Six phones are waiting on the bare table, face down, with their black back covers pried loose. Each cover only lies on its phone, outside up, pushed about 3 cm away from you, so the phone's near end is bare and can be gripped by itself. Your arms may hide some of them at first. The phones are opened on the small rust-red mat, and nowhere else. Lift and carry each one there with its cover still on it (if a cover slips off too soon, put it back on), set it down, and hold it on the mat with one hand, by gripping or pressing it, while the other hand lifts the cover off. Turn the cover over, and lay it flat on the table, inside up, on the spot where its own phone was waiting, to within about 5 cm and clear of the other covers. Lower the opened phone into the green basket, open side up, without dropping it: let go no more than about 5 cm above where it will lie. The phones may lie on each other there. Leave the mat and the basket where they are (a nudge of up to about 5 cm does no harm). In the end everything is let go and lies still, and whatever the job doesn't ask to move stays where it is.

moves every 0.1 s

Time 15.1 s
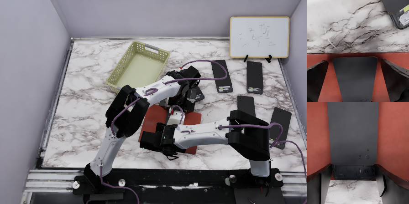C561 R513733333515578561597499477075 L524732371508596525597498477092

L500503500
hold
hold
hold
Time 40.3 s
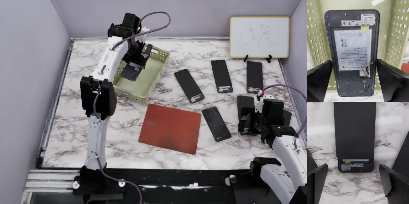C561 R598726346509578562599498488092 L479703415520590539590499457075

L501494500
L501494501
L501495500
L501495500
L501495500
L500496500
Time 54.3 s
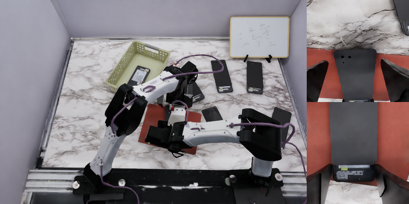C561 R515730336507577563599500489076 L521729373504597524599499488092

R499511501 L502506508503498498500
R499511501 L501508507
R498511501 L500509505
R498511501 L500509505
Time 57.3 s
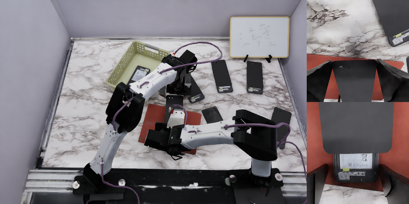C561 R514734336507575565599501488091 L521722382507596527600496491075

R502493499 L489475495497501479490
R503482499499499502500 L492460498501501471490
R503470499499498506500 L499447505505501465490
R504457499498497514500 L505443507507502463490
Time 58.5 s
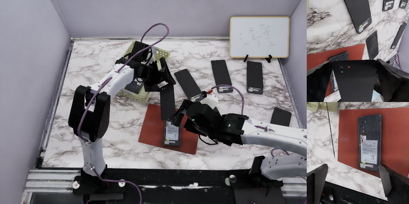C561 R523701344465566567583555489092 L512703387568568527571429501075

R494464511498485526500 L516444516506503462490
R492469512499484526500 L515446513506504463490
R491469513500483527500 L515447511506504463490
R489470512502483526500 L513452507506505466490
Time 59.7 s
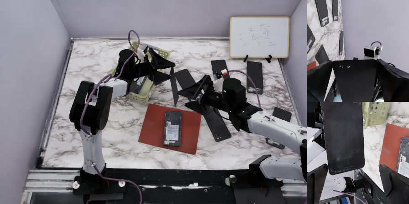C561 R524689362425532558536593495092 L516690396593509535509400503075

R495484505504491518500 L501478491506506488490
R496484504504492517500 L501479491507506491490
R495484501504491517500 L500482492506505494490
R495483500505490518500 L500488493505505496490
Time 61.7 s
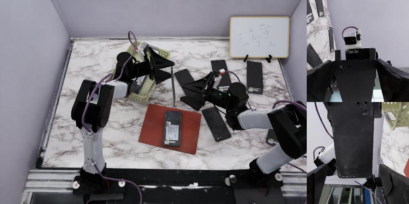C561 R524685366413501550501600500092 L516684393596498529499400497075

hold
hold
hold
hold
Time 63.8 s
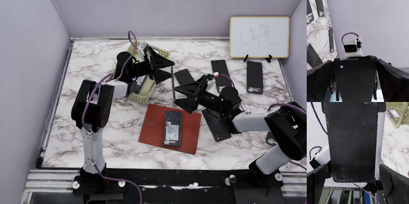C561 R516684363414500552501600500092 L516684393596498529499400498075

R496499496
R497499497
R498499498
hold
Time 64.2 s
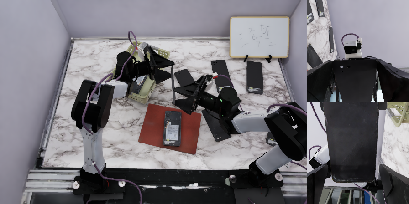C561 R515684362414500551501600500092 L516684393596498529499400498075

hold
R500499500499500500469
R501499500499500500469
R501500500499500500477
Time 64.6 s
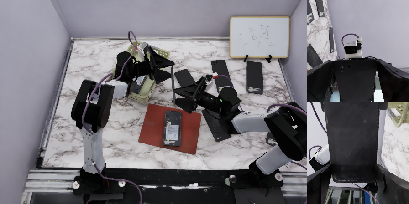C561 R515684362414500552500600500075 L516684393596498529499400497075

R500500500499500500487
R500500500499500500487
R500500500499500500487
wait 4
L500500499500500500518
L500500499500500500518
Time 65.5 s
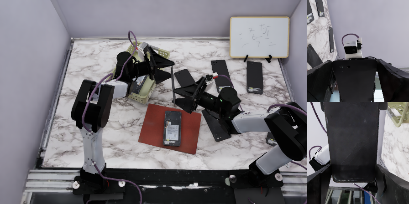C561 R515684362414501552501600500075 L516684393596498529499400498083

L500500500500500500516
hold
R500497500
R500497500
R500497500
R501497500
R502497500 L499500499
R508497500501500497490 L496500499501499504500
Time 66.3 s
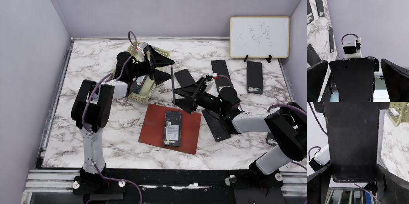C561 R515685362414502552501600499075 L516684393596498529499400498092

R515498500501500493490 L492501499501499509500
R522501499500500488490 L489501499501499513500
R526506500500500483490 L488496498503499516500
R528506499501501481490 L487495498503499517500
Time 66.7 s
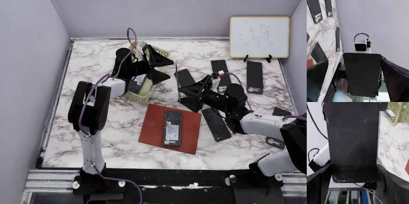C561 R521681362416507553508600499075 L514685394595508531509400498092

R528511498499499479490 L488498496503499518500
R528516496497498478490 L492501493502500519500
R531520495495498477490 L492503491502500520500
R533521492494498477490 L493502488502500521500
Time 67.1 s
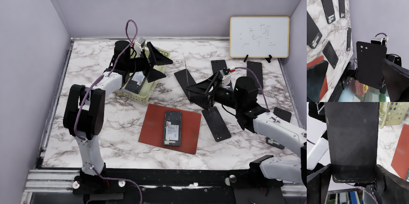C561 R530681362420521556525597500075 L511685395592522533525403496092

R534520490494497477490 L494501485502500521500
R536518489494497477490 L495501480502500521500
R537518488494497476490 L498500476503501522500
R541521486494497475490 L500503469503501524500
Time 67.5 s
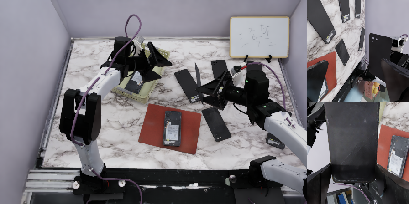C561 R541682361427537557543590497075 L509686393585538535543410495092

R544523484493496473490 L503505464503501525500
R546528483493496473490 L503511460503501526500
R546532482493496473490 L502515460503500526500
R538532483493496477490 L500517465502500523500
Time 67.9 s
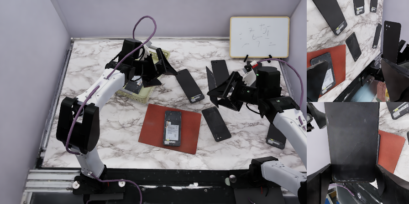C561 R554687359438554557563578494075 L512687384575554537561421492092

R538534484494497478490 L498526466501499522500
R538534486495497478490 L498535465500499523500
R539533489496498479490 L497540464499499523500
R539536489496498478490 L498541464500499523500
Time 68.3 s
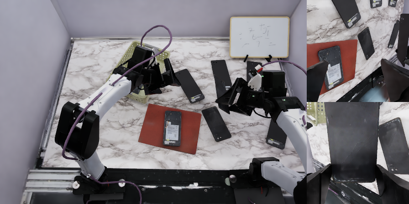C561 R564695356450567555576564491075 L514694376564567538575434491092

R539538489496498479490 L498539464501499522500
R540542488495498478490 L497539465501499522500
R530537488494498484490 L495527475501499516500
R529540486493498484490 L495527476501498516500
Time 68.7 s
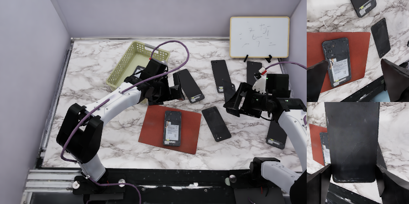C561 R574702356463574556586550491075 L517703367552576538584447490092

R531541486493498484490 L495530474501498517500
R537546485493499481490 L496537468501498520500
R541546486493499479490 L498540465500498522500
R539543488494499480490 L496539468500497522500
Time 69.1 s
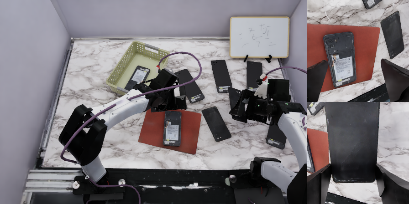C561 R584712353476581553593535489075 L520709360541581541591460487092

R536537491495498481490 L492538474500496522500
R529532492495498485490 L487535479499495519500
R524528492495498485490 L485532482498495519500
R521525492495499486490 L486526484499496518500
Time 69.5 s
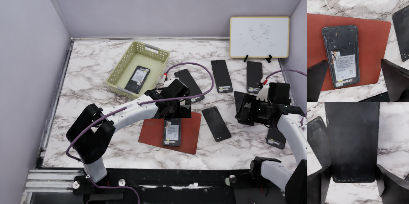C561 R592718352489584553597520488075 L521716356529585543596473488092

R519524492495499487490 L487524484499497518500
R516522492495499488490 L489519486499497516500
R514520492495499490490 L492512489500497514500
R512519491494499491490 L494507492501497511500
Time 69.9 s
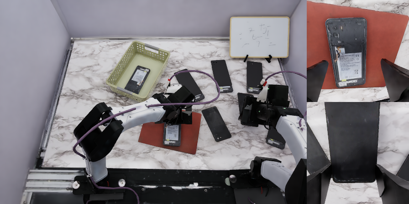C561 R596721352498585553599510487075 L520722352518588543598485489092

R511519491494499491490 L493507493501498512500
R510519491494499490490 L492509492501498513500
R508520490493499490490 L492509492500498513500
R506518490493499493490 L491507492500498511500
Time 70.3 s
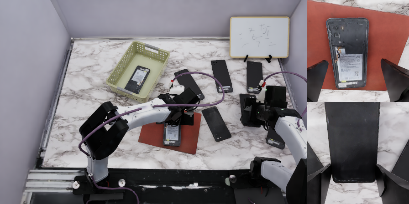C561 R598723351505585553599502487075 L521723352511589544599492491092

R505516491494499495490 L491505493500499509500
R504515491494499497490 L491503494500499507500
R502514491494499498490 L492502495500499506500
R501514491494499499490 L492502495500499505500
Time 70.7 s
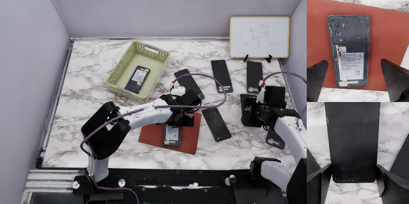C561 R599723351507585553599500486075 L520724351508589544599495491092

R501514491494498499490 L493503496500499505500
R500513491494498499490 L495502497500499503500
R500508494496499499490 L497502498
R500503497
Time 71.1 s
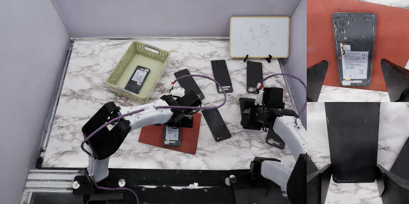C561 R600727349507587549599499487075 L518724351505589544600499492092

hold
hold
hold
R500506499501500500490 L501506498500501500500
R500511499 L500511498
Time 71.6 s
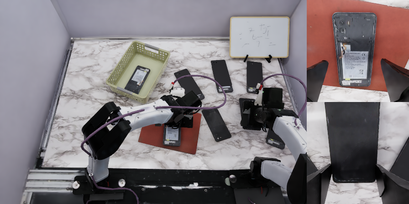C561 R600728349508587548599498488075 L518724351505589544600499492092

R500510499 L500511498
R500508503503500500490 L500514498500502500500
R501505506505500500490 L498516498
R501507506505500500490 L498517498
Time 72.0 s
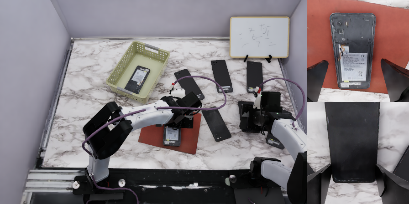C561 R599731348508587548599498488075 L519726351505589545600498492092

R500507505504500500490 L497518498
R501505507504500500490 L498516498
R501504507503500500490 L498515498
R501504506 L499514498
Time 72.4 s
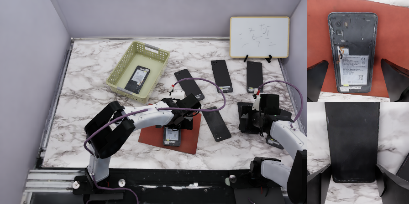C561 R599734348508587549599498488075 L519729351505589545600498492092

R500502505 L498512498
R500501505 L497510498
R500499505 L497509498
R500499505 L497508497
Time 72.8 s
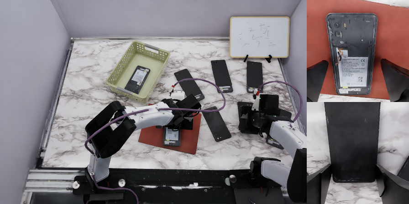C561 R599734348508586550599498488075 L519730351505589545600498492092

R500499504 L497508497
R500499503 L496508497
R500499503 L497507497
L499504499
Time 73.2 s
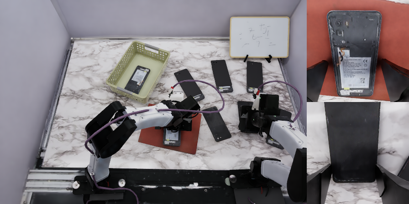C561 R600734349508586551599498488075 L518732350505589544600499492092

hold
hold
hold
hold
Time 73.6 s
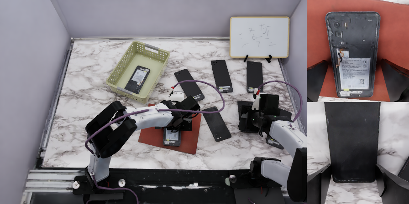C561 R600734349508586551599498488075 L518732350505589545600499491092

hold
R500500500501500501518 L499500499499501500469
R500500500501500501518 L500500499499501500469
R500500500500500501516 L500500499499501500478
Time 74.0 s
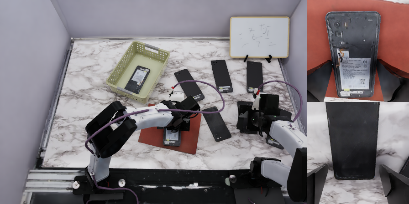C561 R600734349508585551599498488091 L518732350505589545600499490075

L501500498499501500487
L500500498499501500487
L500500499499501500487
hold
R500500499
